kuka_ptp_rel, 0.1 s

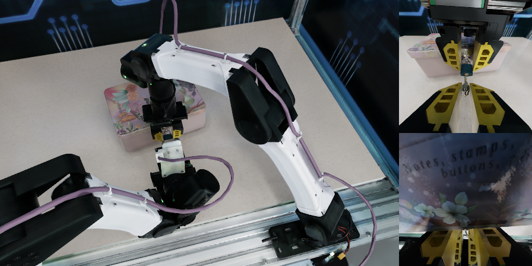R joints 39 132 116 -81 -9 40, 304 -20 70, -20 3 -98, -2 -100 -3, 23. L joints -73 114 47 25 -65 -43, 257 -17 61, 96 -2 -29, -1 -100 3, 12. Camera -103 -8 702, 53 -13 -84, -23 -97 0

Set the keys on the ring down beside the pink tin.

R: PTP_REL {A1 0.18, A2 -0.04, A3 -0.05, A4 -0.02, A5 0.01, A6 0.18}
R: GRIP(0.0)
L: PTP_REL {A1 -0.25, A2 -0.19, A3 0.02, A4 -0.53, A5 -0.11, A6 -0.39}
L: GRIP(0.0)
